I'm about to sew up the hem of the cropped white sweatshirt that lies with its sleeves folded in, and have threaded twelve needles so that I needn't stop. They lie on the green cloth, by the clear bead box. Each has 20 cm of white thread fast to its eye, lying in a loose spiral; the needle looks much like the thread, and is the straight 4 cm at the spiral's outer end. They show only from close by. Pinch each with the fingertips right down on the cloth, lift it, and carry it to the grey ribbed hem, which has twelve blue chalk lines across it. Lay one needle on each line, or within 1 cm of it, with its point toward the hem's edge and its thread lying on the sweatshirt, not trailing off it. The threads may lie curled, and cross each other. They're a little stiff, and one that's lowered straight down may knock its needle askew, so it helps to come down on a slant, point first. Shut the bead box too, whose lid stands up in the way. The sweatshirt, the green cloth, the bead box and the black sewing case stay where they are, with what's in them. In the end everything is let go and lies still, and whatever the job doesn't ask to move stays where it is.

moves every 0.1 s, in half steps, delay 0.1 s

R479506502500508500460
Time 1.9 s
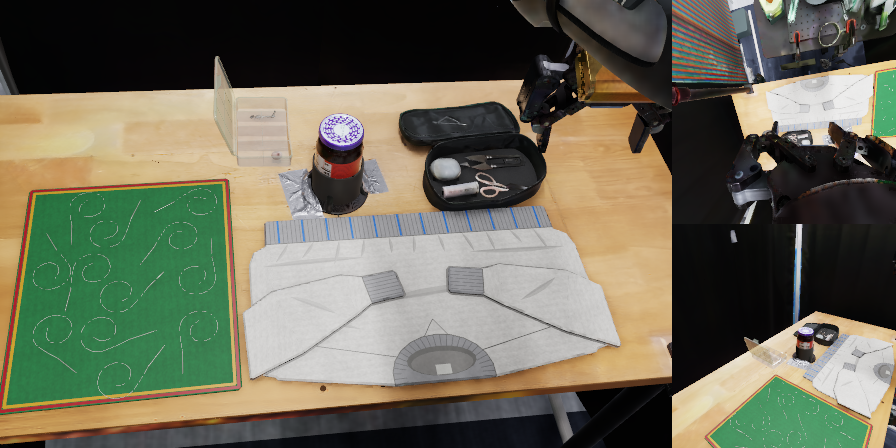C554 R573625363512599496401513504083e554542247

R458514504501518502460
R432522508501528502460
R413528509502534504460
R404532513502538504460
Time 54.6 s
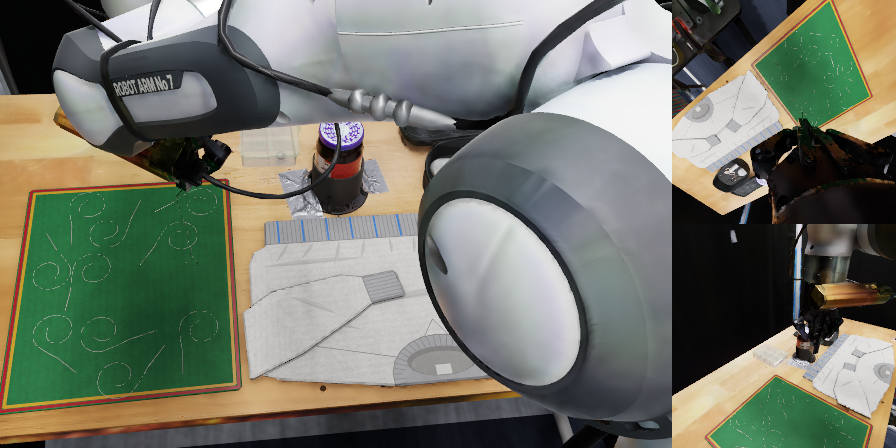C554 R469663378501600502412500547001e539552291

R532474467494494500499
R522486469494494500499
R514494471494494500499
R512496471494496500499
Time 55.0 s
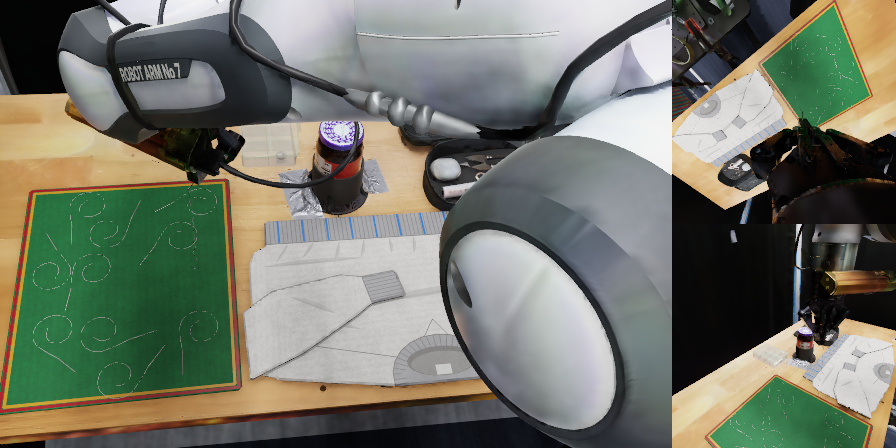C554 R472659377501600502411500546001e540550287

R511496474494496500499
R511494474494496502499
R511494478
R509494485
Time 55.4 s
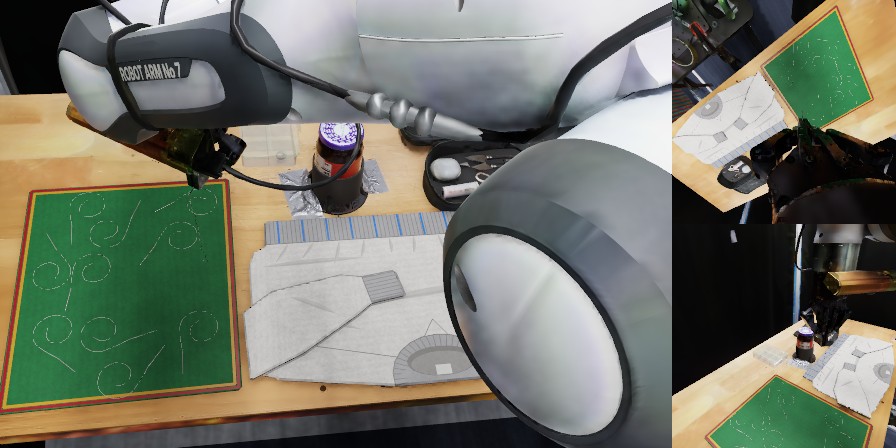C554 R473659375501600500411501545001e540549286

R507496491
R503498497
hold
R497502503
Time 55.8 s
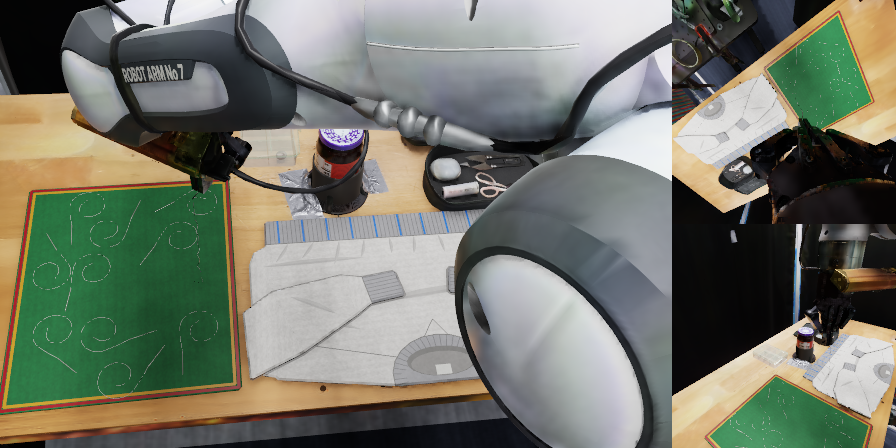C554 R474658373501600499410501544001e541548284

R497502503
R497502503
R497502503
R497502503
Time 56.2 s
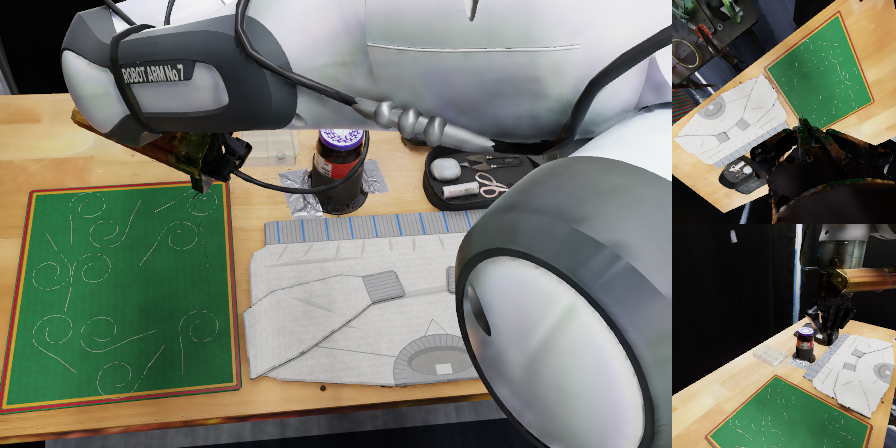C554 R474658373501600499410501544001e541548284

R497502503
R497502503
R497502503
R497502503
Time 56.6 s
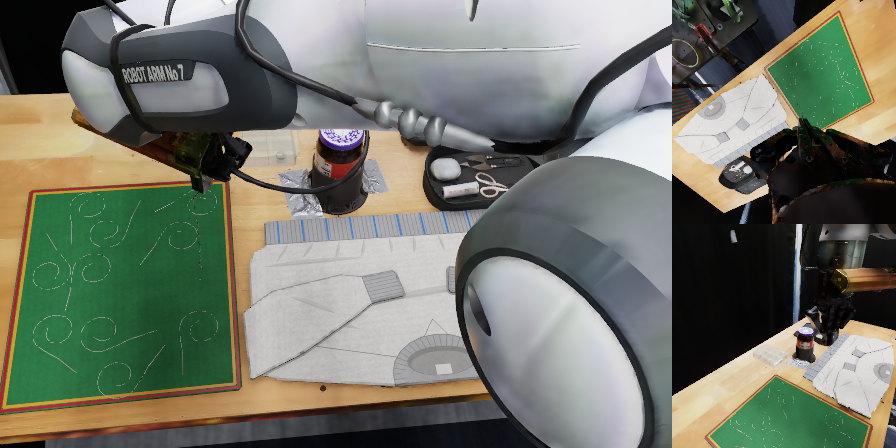C554 R474658373501600499410501544001e541548284

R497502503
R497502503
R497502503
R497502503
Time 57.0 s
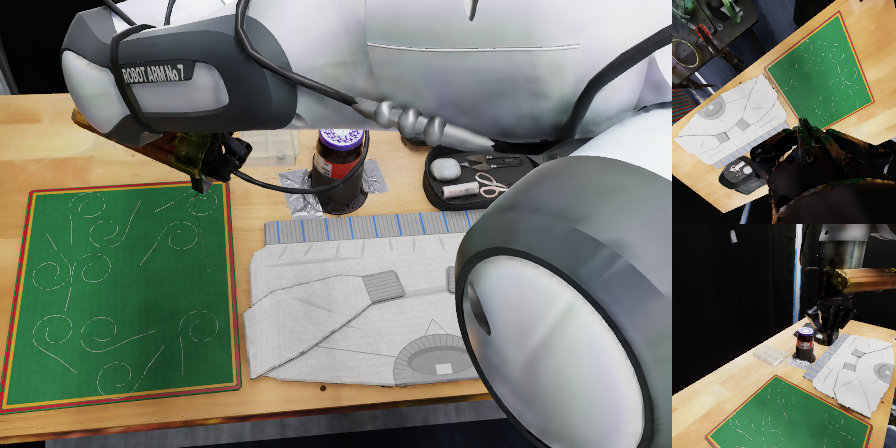C554 R474658373501600499410501544001e541548284

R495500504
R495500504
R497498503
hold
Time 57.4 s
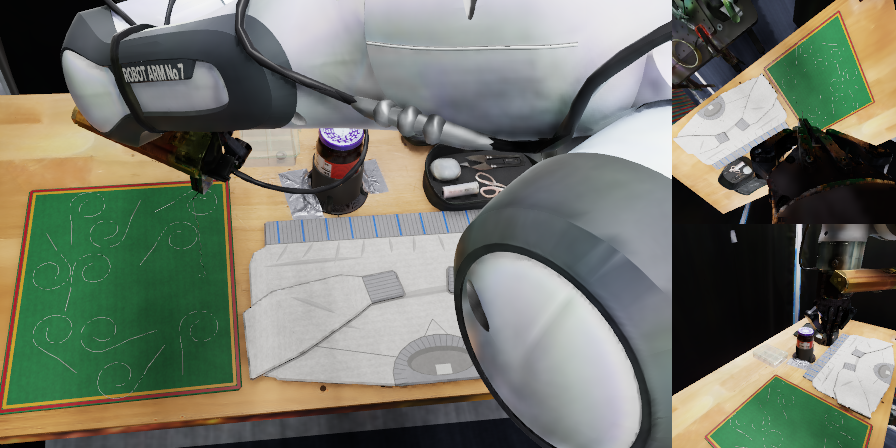C554 R474658374500600499410501544001e541548285

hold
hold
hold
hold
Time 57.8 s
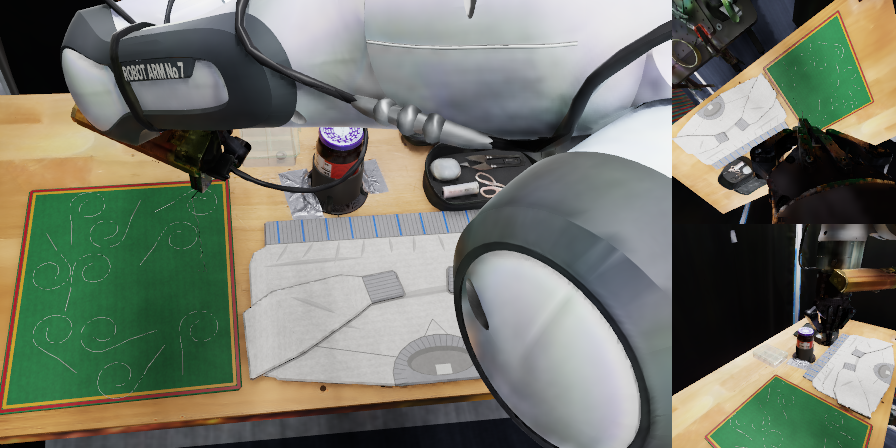C554 R474658374500600499410501544001e541548285

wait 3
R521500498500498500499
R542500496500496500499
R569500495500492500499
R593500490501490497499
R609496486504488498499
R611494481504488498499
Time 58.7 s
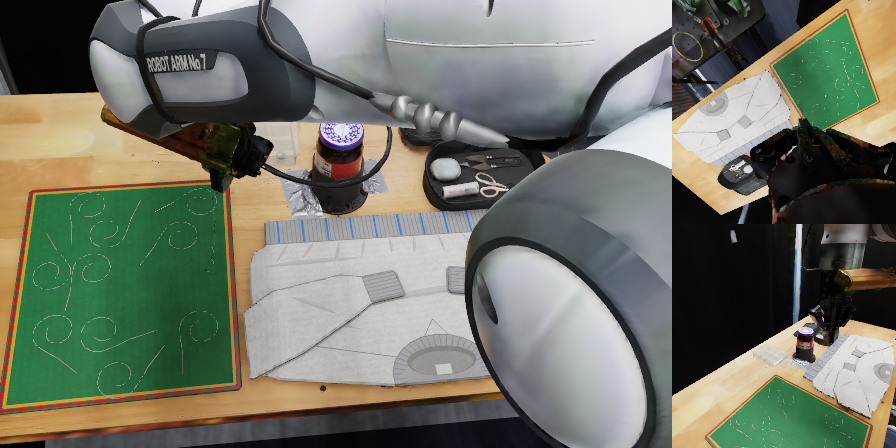C554 R481659375500600498409501541001e542548283

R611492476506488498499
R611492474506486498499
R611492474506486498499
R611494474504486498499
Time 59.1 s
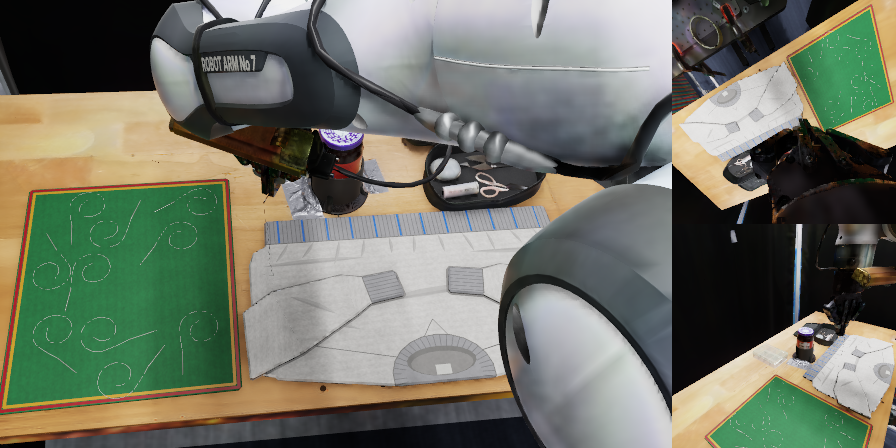C554 R496659374500600498407501536001e544545277

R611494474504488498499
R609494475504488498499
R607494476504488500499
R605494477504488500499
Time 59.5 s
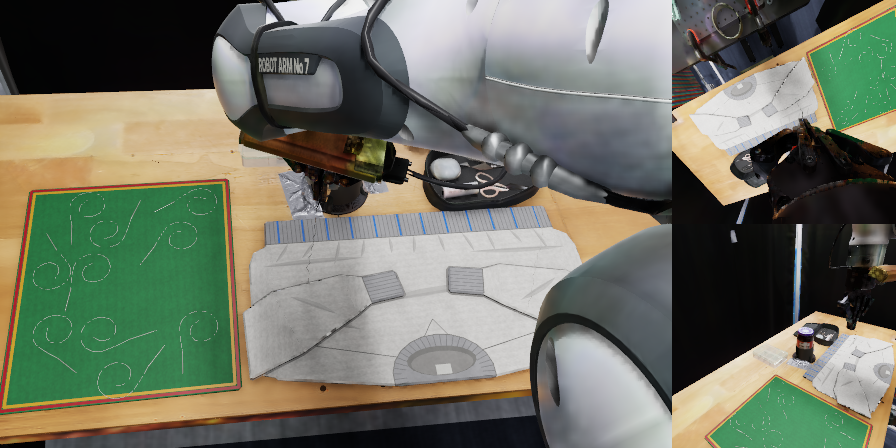C554 R511659373501600497405501530001e546544271

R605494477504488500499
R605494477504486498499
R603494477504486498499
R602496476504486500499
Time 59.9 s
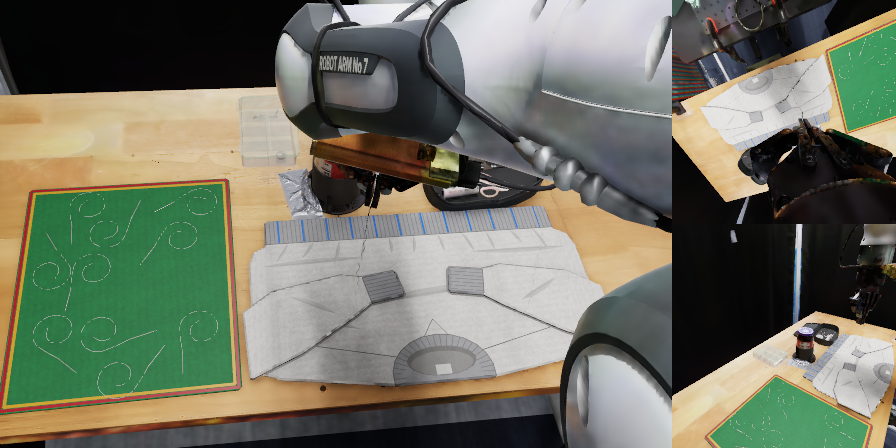C554 R526659371500600498403501524001e548543267

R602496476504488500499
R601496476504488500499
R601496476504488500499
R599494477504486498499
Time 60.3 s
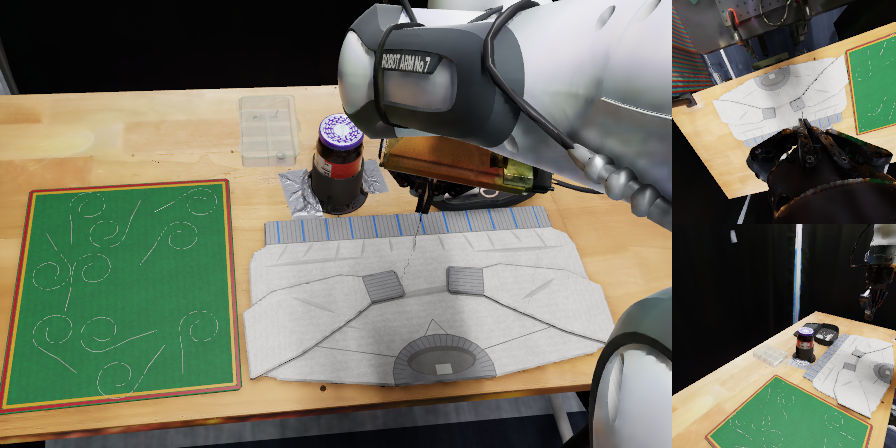C554 R540659370500600498402501519001e550542263

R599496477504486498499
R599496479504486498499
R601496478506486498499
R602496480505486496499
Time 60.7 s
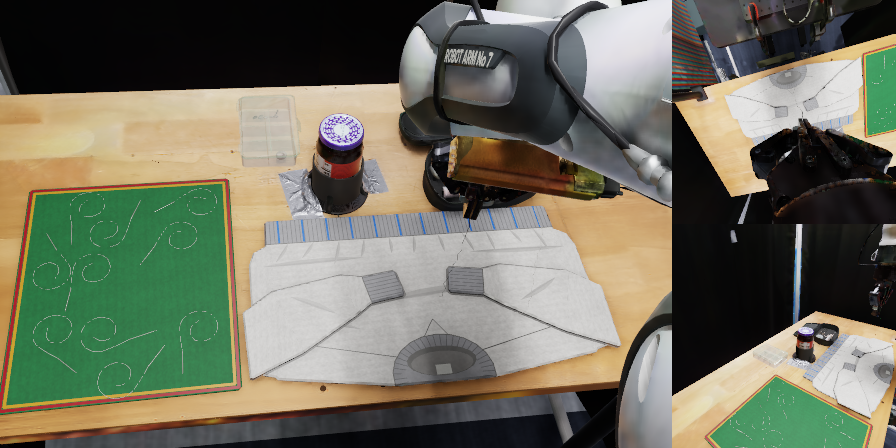C554 R554659369499600498401499513001e551542262

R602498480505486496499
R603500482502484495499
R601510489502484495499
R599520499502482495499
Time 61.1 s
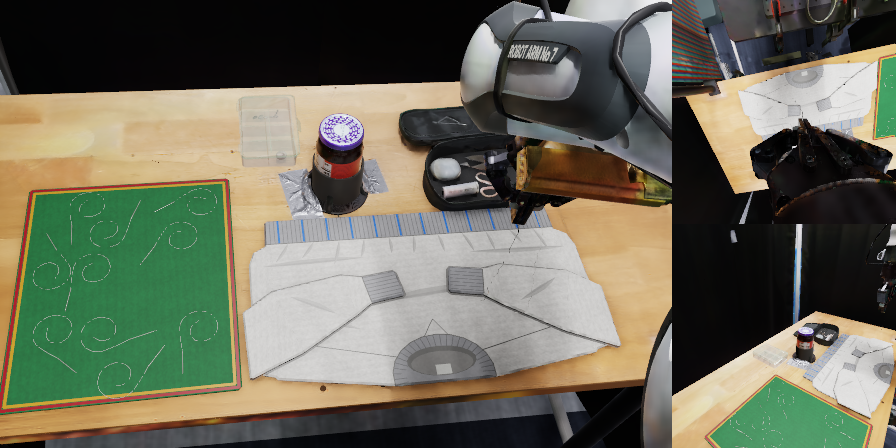C554 R569659368499600499400499507001e553542262

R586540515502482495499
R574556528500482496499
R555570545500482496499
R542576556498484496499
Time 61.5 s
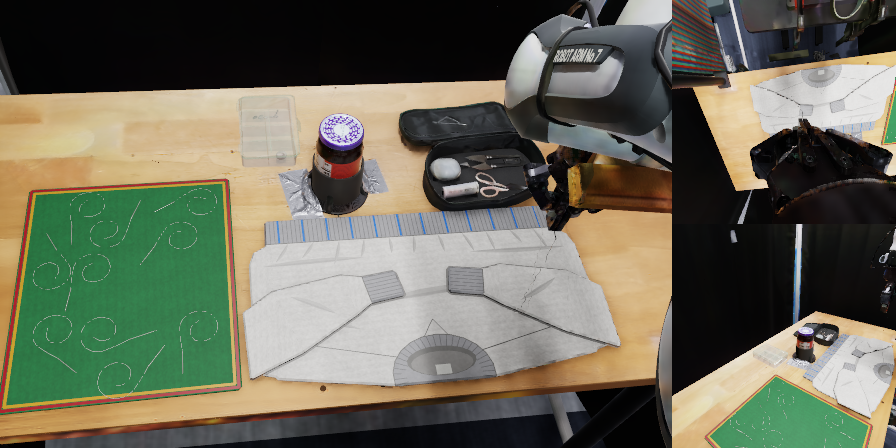C554 R580664369499600501400499500001e556543266

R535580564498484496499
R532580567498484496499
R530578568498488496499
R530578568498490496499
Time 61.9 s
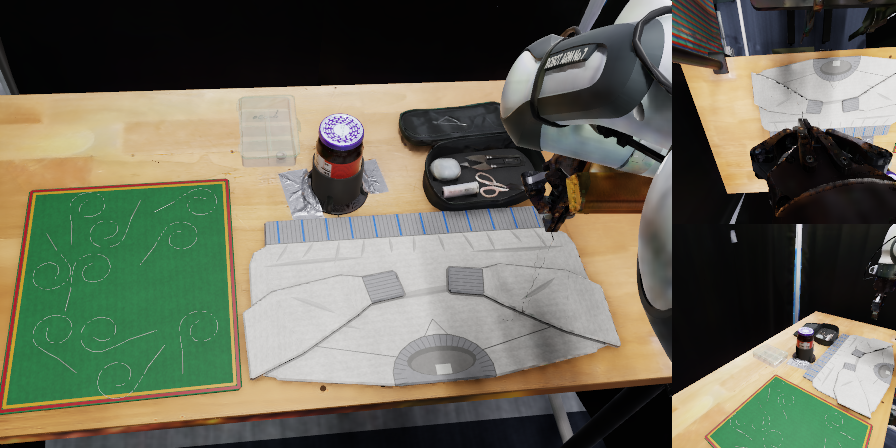C554 R583675377499600500400499494001e559546279

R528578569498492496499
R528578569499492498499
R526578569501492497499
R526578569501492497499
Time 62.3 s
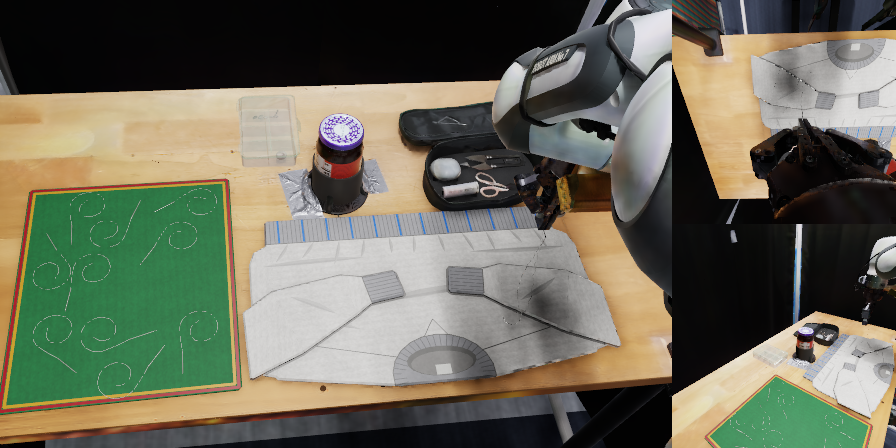C554 R586686386500600500400500491001e562551293

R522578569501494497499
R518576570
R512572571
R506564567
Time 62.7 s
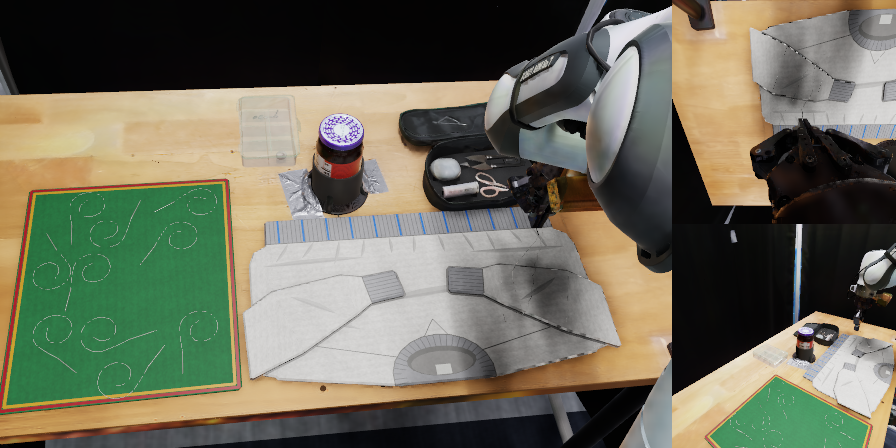C554 R588697395500600500401500489001e564559304

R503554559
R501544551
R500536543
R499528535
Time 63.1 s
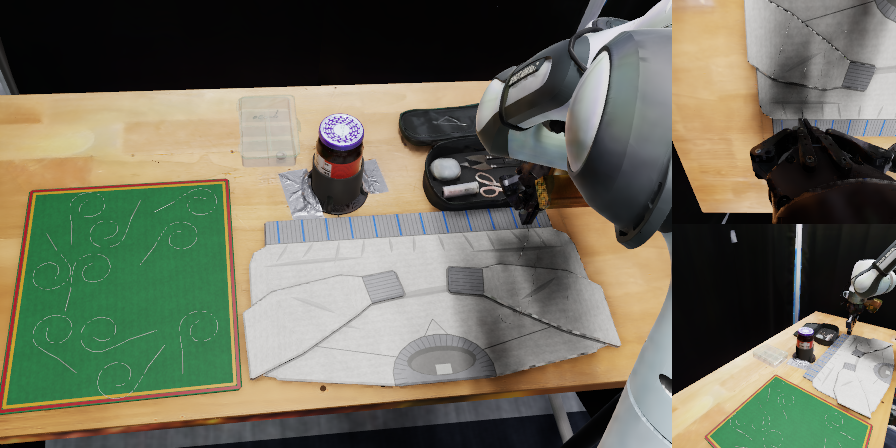C554 R589705402500600500401500488001e566566312

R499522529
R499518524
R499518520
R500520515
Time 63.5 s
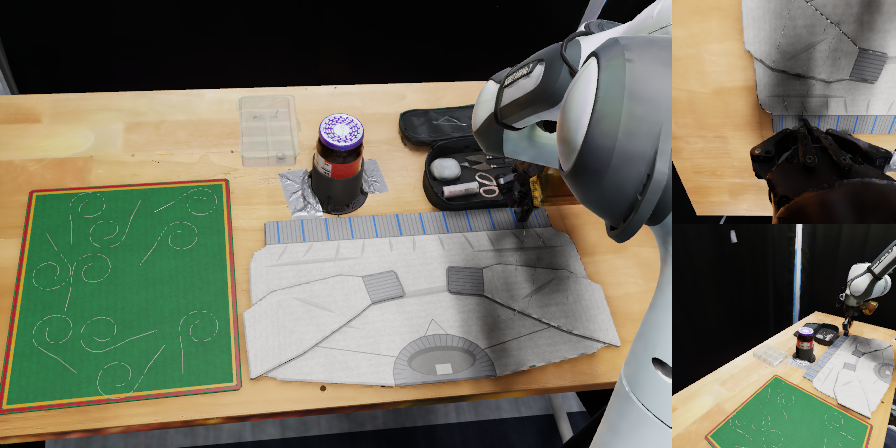C554 R588709405500600500401500488001e567570316

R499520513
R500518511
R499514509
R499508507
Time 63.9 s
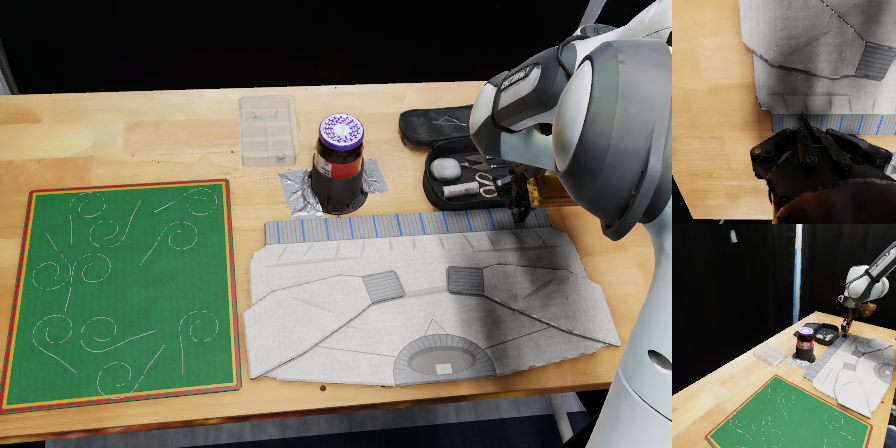C554 R588711406500600500401500488001e567572317

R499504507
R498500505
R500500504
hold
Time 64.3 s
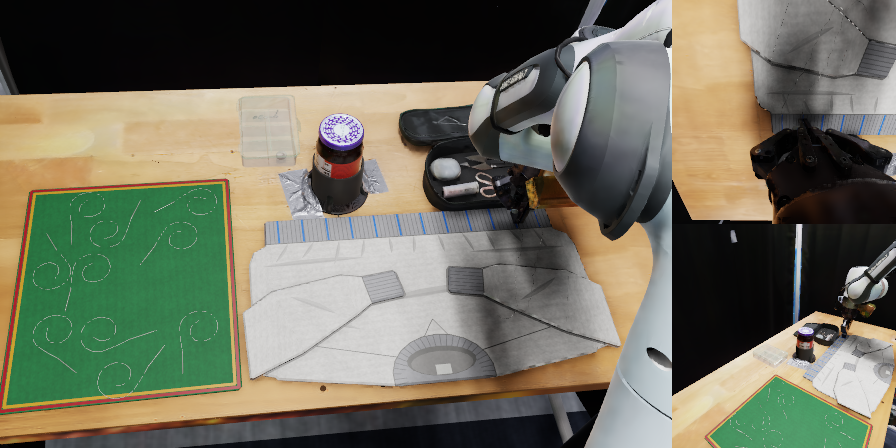C554 R588712407500600500401500488001e567572318

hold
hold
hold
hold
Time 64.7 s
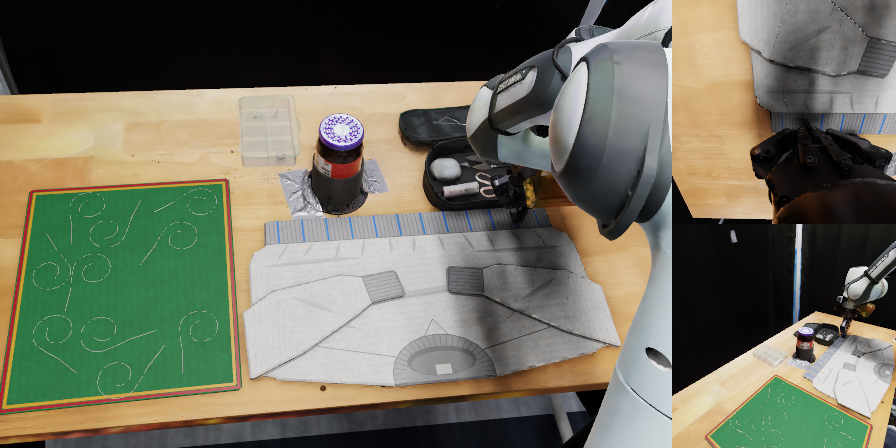C554 R588712407501600500401501488001e567572318

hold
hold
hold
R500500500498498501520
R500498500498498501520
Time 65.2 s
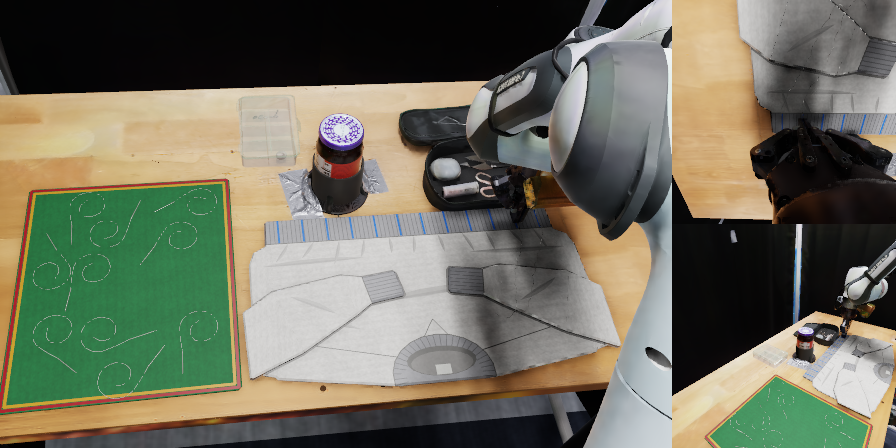C554 R588712407501600500401501488003e567573318

R500498500498498501518
R500498500498498501508
R497478497
R493458494498494501500
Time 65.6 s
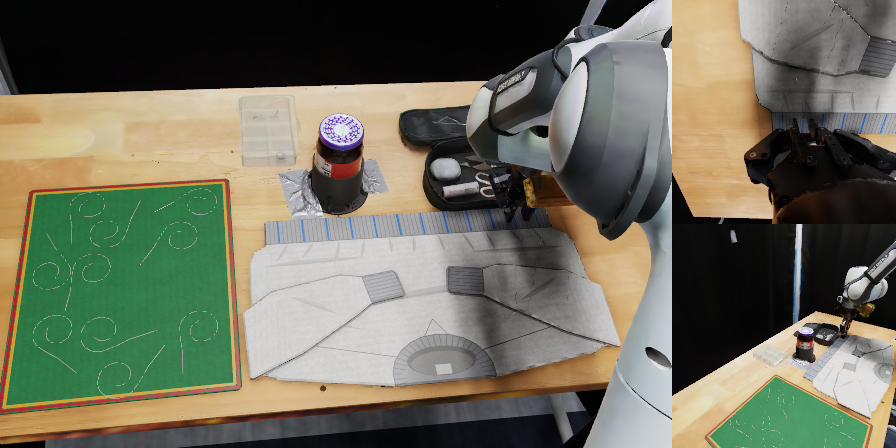C554 R588712408501600501401501488021e567572318

R468434479498478501500
R444416462498464501500
R422404447498452501500
R414402431496446502500
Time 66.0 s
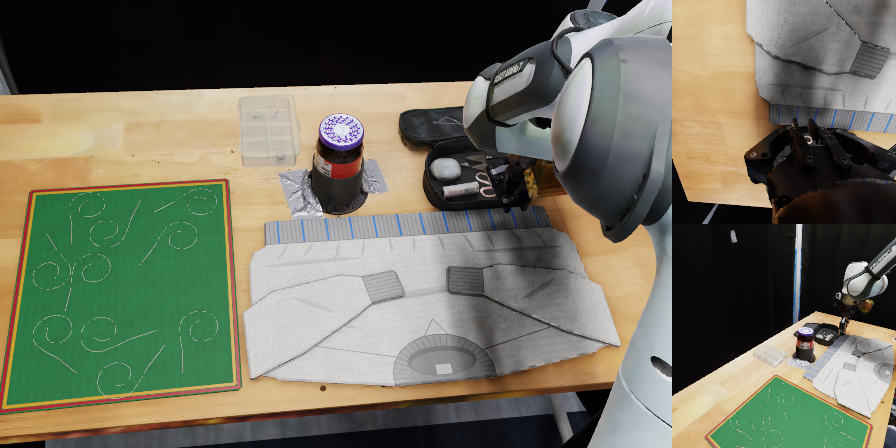C554 R585706409502600501403502478020e566569315

R415406424496444502500
R421412422496446502500
R425424422498446501500
R427432422498444501500
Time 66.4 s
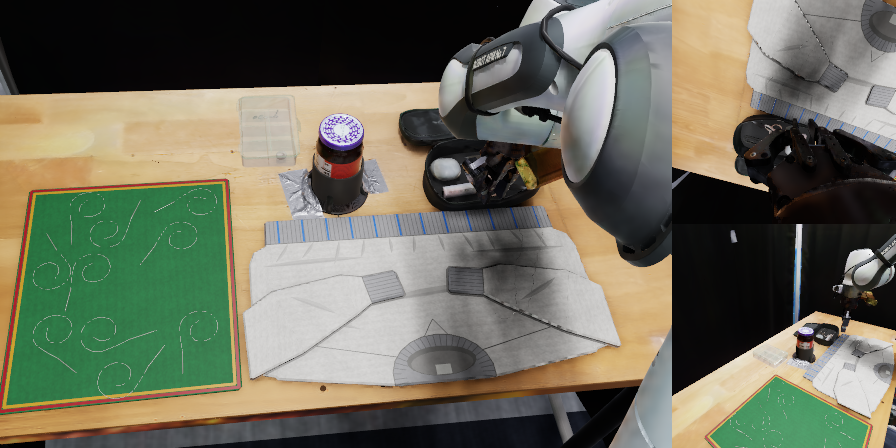C554 R572694403501600501412501453020e562560306

R428446424497442499500
R428456424497442499500
R429468427497442499500
R430478429497442499500
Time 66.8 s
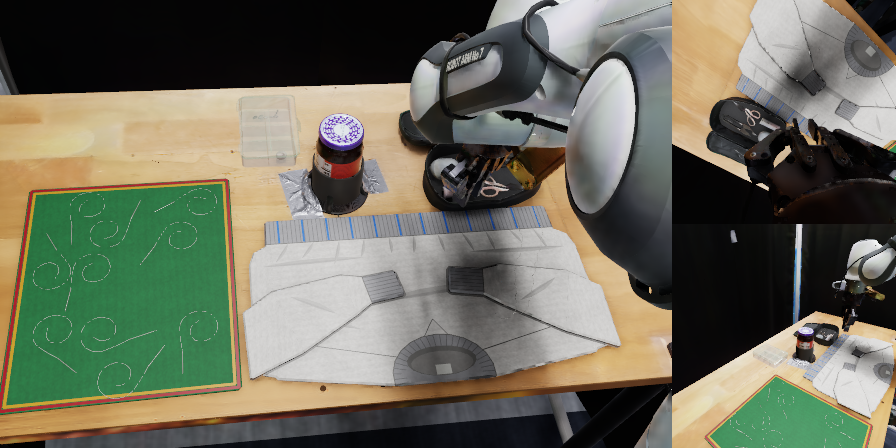C554 R560687396500600501428501430020e559554298

R431488431497442499500
R432494435499440498500
R433500437500440500500
R433502441502440499500
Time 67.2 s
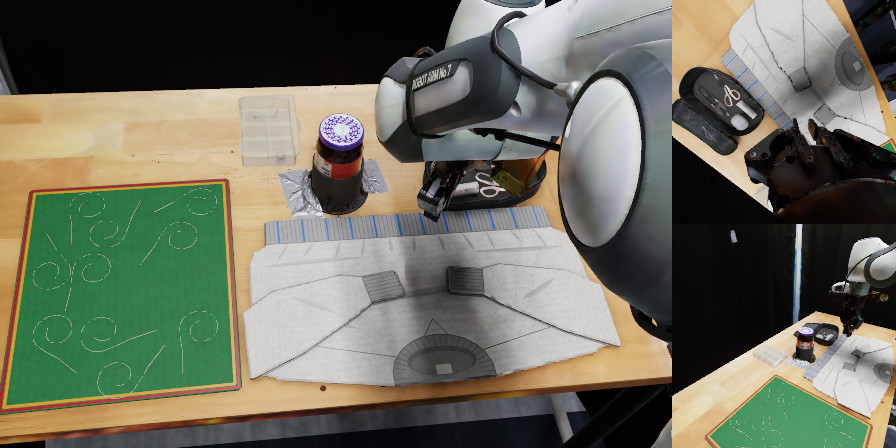C554 R548687389500600499451499413020e556552294

R434504445504442500500
R435504447504442500500
R435504447504442500500
R438502448504440498500
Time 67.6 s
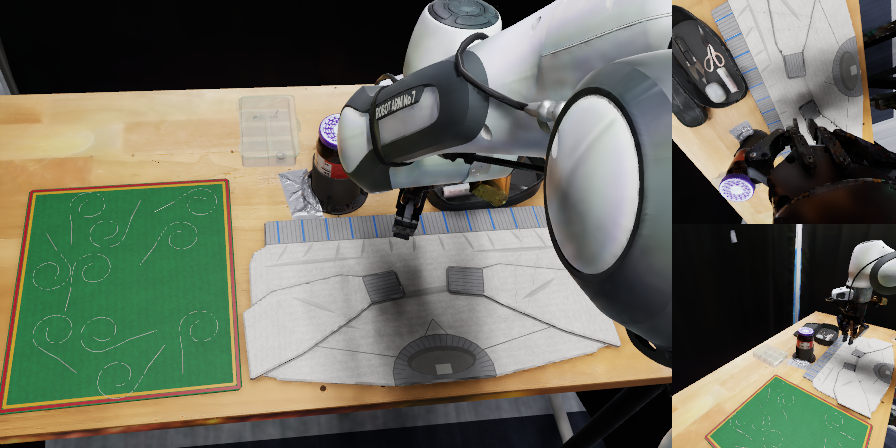C554 R537689383500600499478499403020e554551292

R438502448504440498500
R437504450504442500500
R437504450504442500500
R438504449504442500500
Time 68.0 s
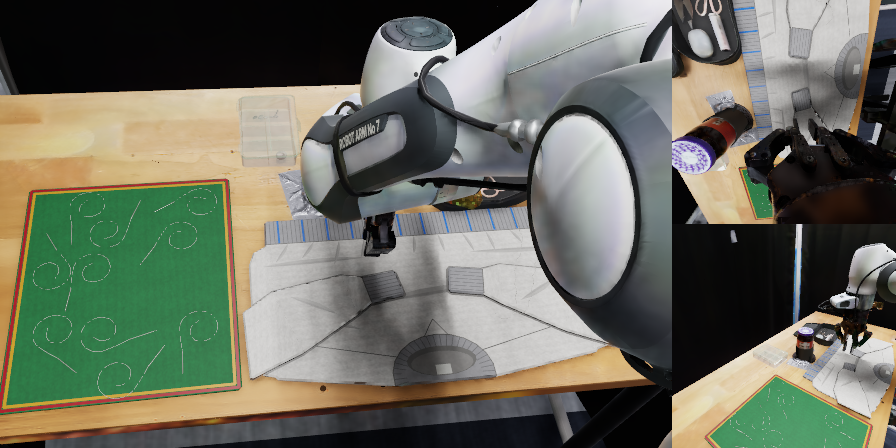C554 R526692377500600498507498400020e551550291

R438504449504440500500
R439504451506440500500
R439504451506440500500
R437506452504442500500
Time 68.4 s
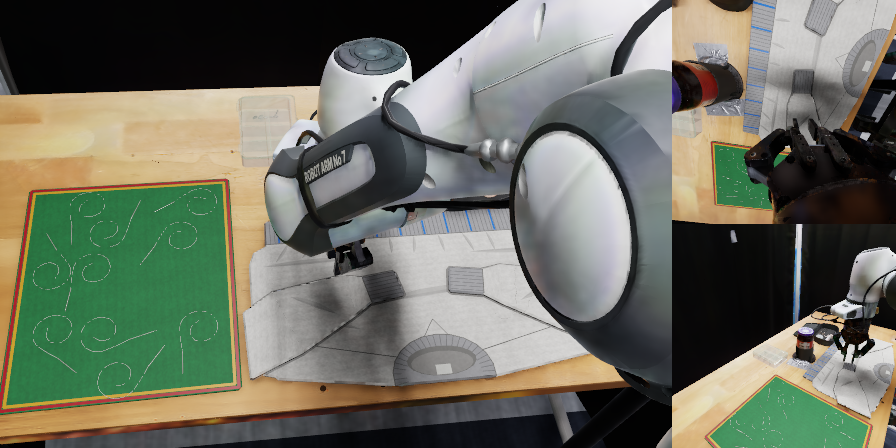C554 R515694371499600499535499406020e549550291

R437506452504442500500
R438508454504442500500
R437510457503442501500
R435514457503442501500
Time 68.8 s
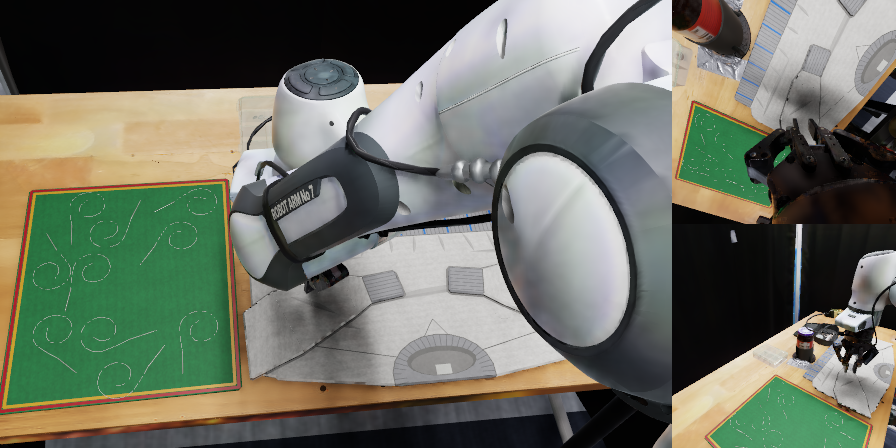C554 R504695364500600499560499420020e547550290

R433516458503442501500
R433520458502440504500
R431522457502440504500
R431522459502442504500
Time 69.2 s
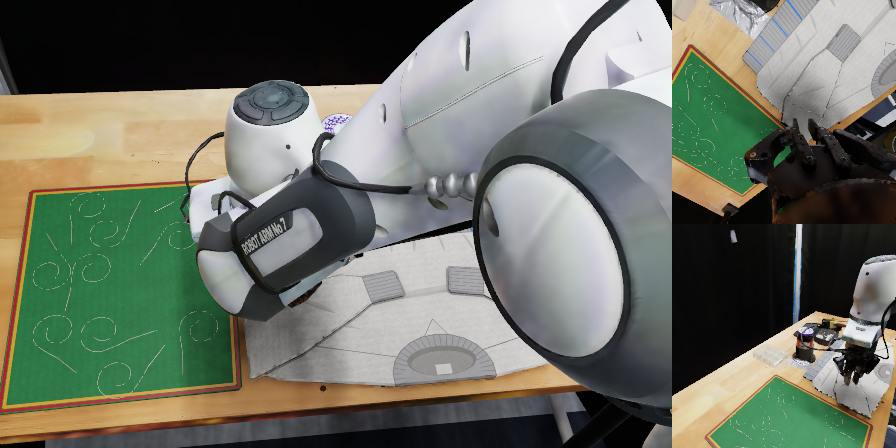C554 R494698358500600500581499441020e544551292

R431522459501442502500
R430522460501442502500
R427524463502442504500
R424524466500442504500
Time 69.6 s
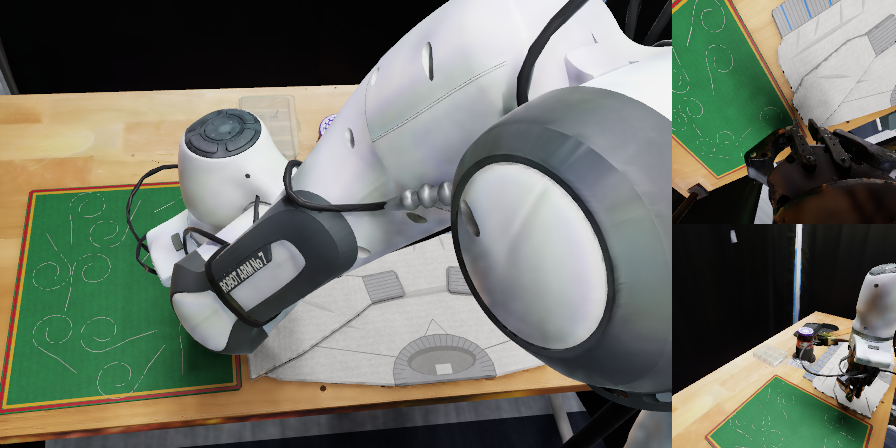C554 R484701352501600500594499466020e542553294

R426526467500442504500
R432524471499446503500
R443520478499458503500
R454522482499466503500
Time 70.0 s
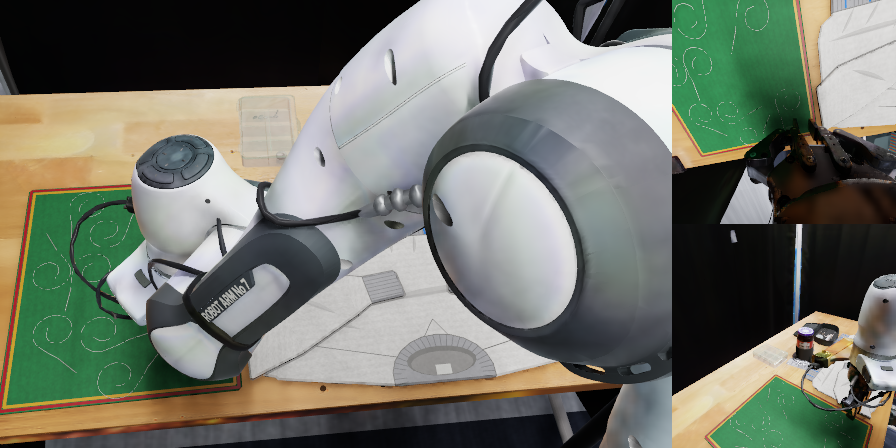C554 R474704346501600500600499493020e539556298

R464522486499472503500
R471522488499476503500e480516515
R475520491499480503500e481514512
R478516494499484503500
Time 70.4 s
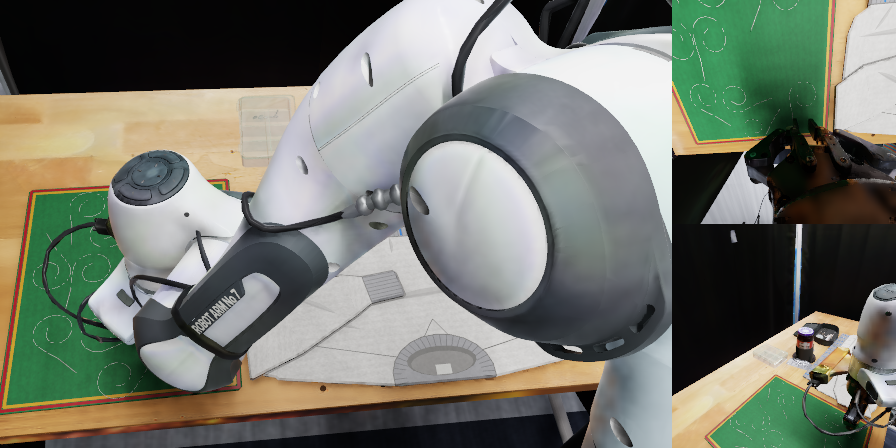C554 R469707344500600500600500506020e537558301

R483516496501488502500
R487516499502490504500
R489518500502490504500
R489518500501492502500
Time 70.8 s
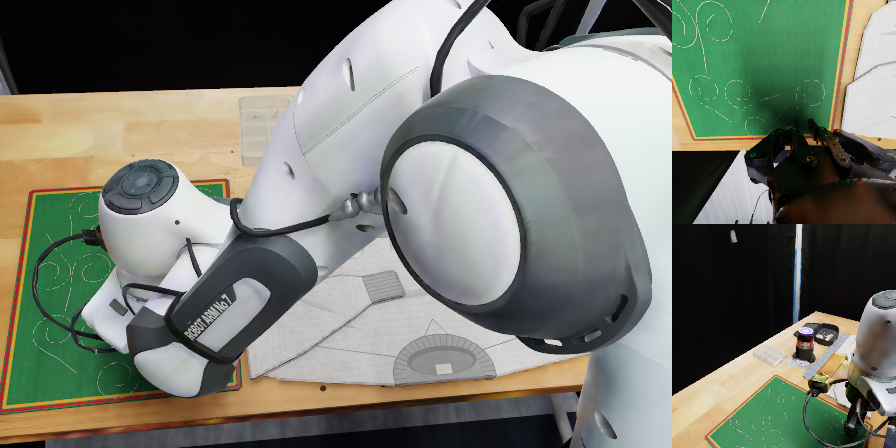C554 R467710343500600499599500511020e536560303

R492512501501494502500
R492508501
R494504500
R496502502
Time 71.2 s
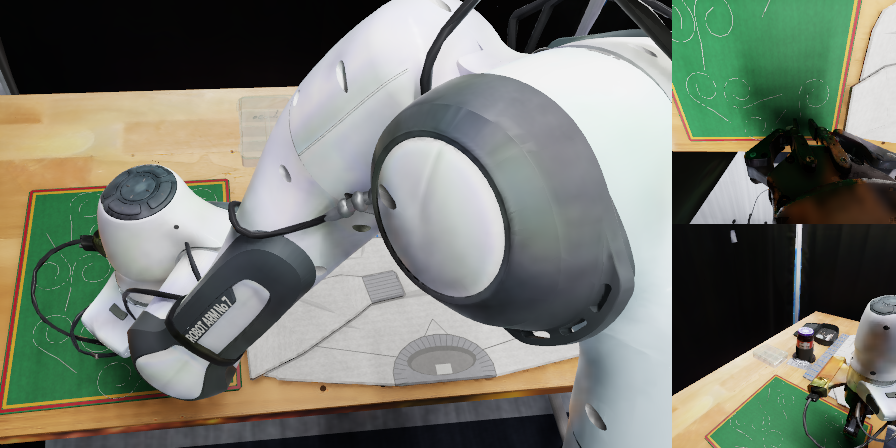C554 R467711343500600499599500512020e535561304

R496500502
R496500502
hold
hold
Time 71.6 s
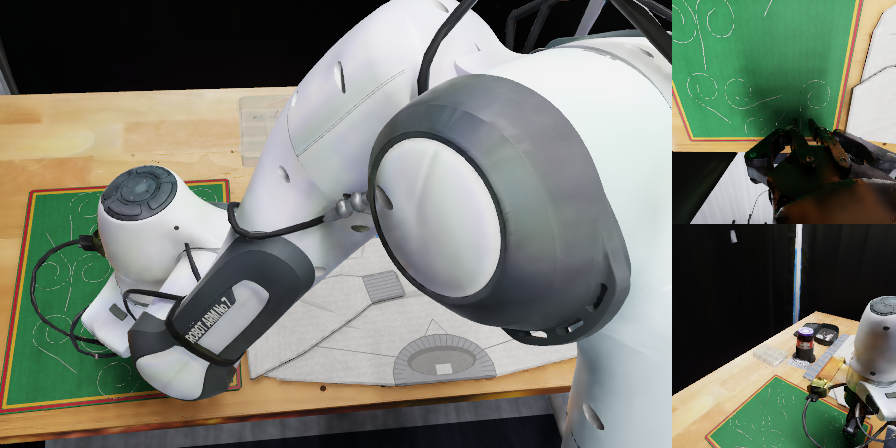C554 R466712343500600500599500513020e535561304

hold
hold
hold
hold
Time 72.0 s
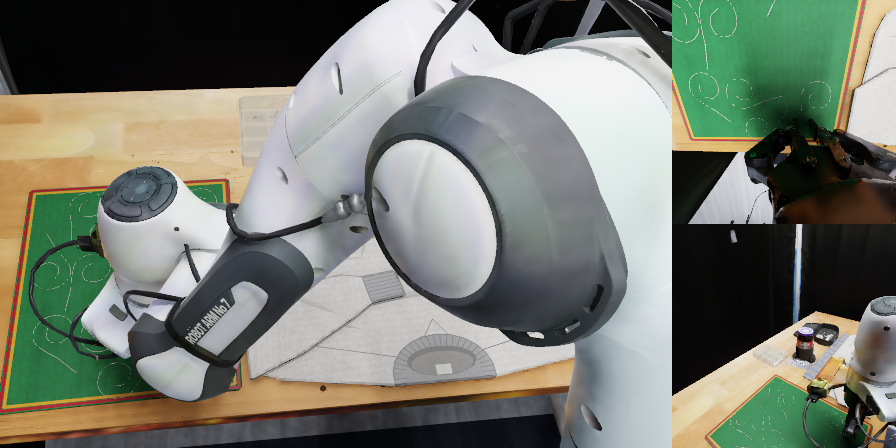C554 R466712343499600500599501514020e534561304

hold
R499504498
R496510500
R496516500
R496522500
R494520500
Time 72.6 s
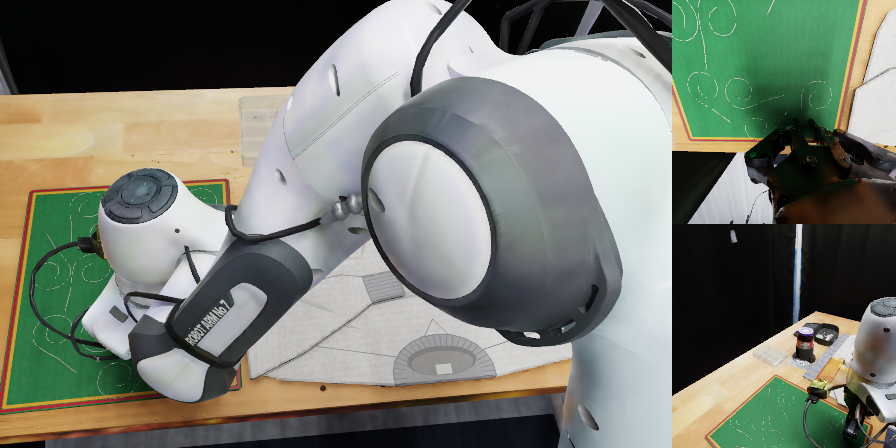C554 R466713343500600500599500514020e534562304

R494522502
R493522505
R495522504
R496522502
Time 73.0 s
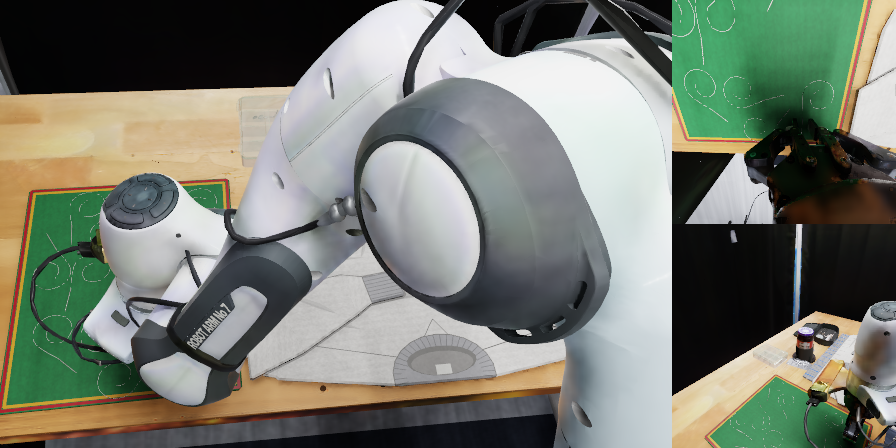C554 R466714343499600500599501515020e533562305

R496522502
R496522502498504501480
R496522502498504501480
R498522501498504501483
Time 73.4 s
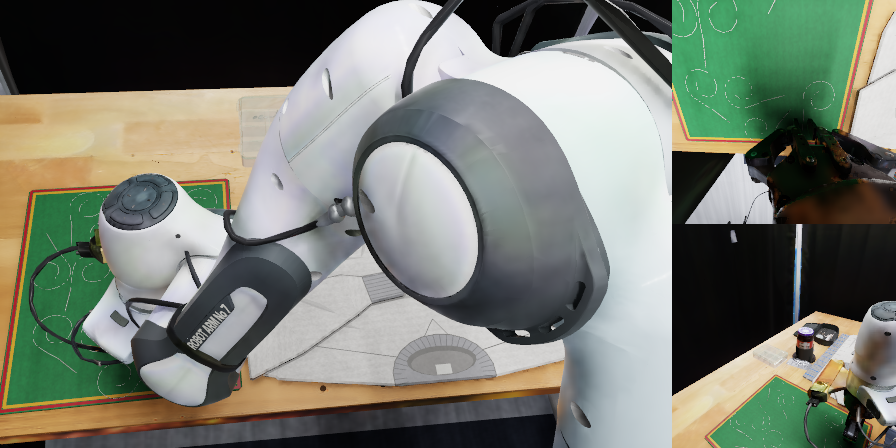C554 R465714343499600501599501516012e533562305

R500522500497504499492
R499518498e497514514
R499518498
R499518498
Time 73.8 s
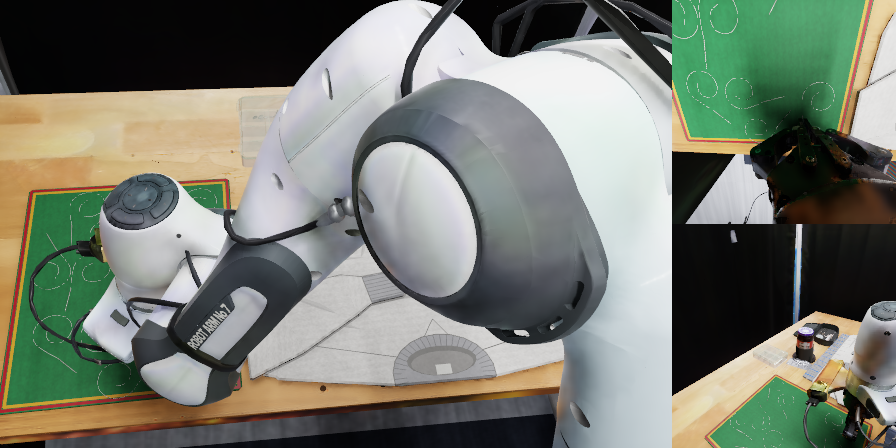C554 R465714343499600501599501516001e533562305

R499518498
R499518498
R499518498
R499518498
R499518498
R499518498
R499518498
R499518498
R499518498
R499518498
R499518498
R499518498
R500500496
R502482495
R502446495497512499499
R503412497497522499499
R515372500498532496499
R532346500500540494499
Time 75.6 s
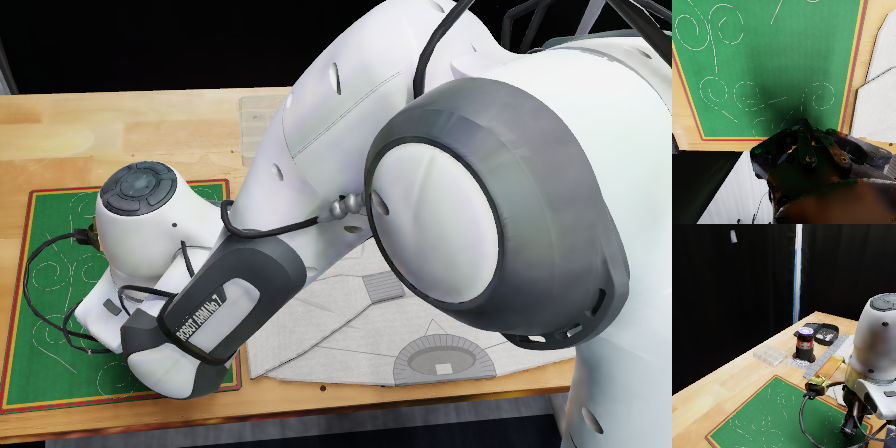C554 R463708344497600499600503509001e535560302

R558338498501546493499
R578340496501550493499
R598352497501550491499
R609362497501550491499
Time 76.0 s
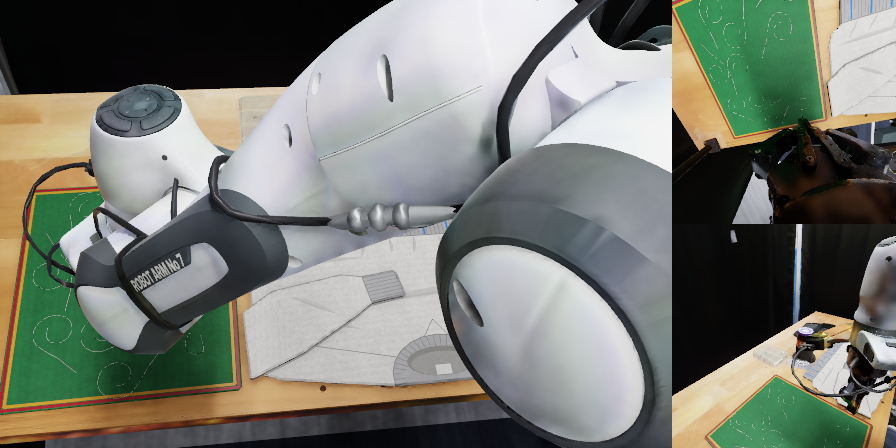C554 R466686346495600499599504485001e539549285

R605378494501546491499
R596392491501542493499
R582410490500536494499
R572424490498532494499
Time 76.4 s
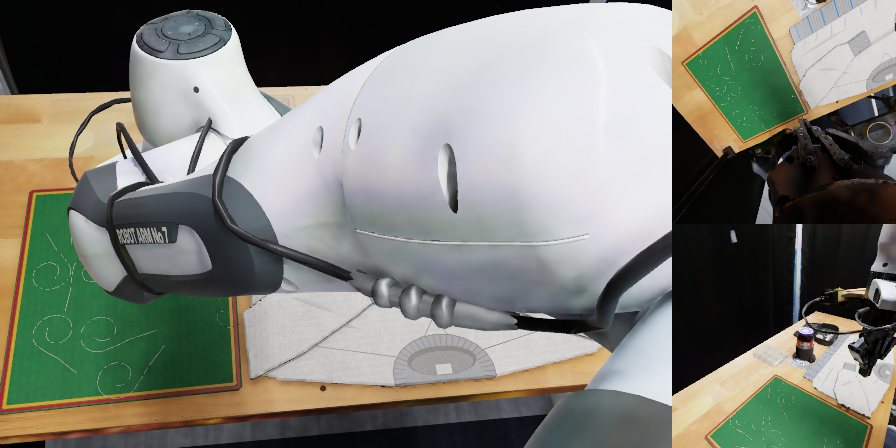C554 R478668348497600501593503463001e541543265

R558442489498526494499
R547456487496522495499
R533476485497516497499
R522488485495512498499
